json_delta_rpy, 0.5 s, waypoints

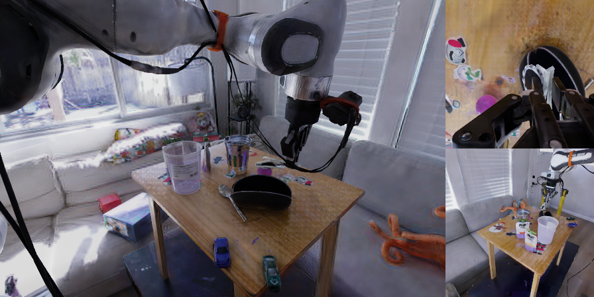R 617 -209 144, 8 13 -99, -99 -14 -10, 17. Camera 133 -456 400, 64 66 -39, 71 -71 -2

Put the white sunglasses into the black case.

{"arm": {"position": {"x": -19.1, "y": 25.4, "z": 5.2}, "rotation": {"roll": -7.5, "pitch": -3.7, "yaw": 17.0}, "grip": 0.00}}
